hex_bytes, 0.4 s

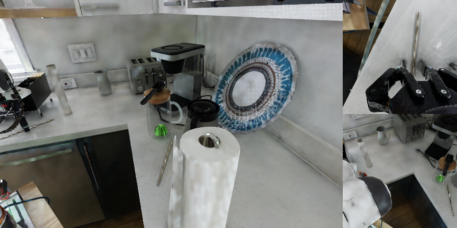R -745 499 732, 1 100 -1, -73 2 68, 37. Camera 514, -1 51 86, 100 2 0

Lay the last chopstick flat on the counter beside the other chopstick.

7FD7F48558097F97FE955
